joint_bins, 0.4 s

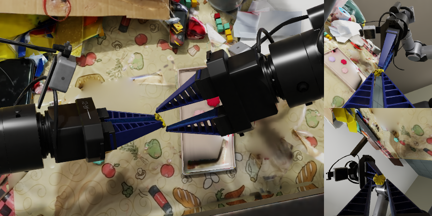R joints -23 -34 11 -99 -100 76 -27, 326 -20 166, 2 91 -41, -68 -29 -68, 32. L joints -19 28 -10 -91 107 74 125, 327 -2 160, 2 -99 -14, -68 -12 73, 16. Camera 137 27 827, 30 -6 -95, -20 -98 0

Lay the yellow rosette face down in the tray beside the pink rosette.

128 130 129 129 129 127 127 12 128 128 128 128 128 128 128 6
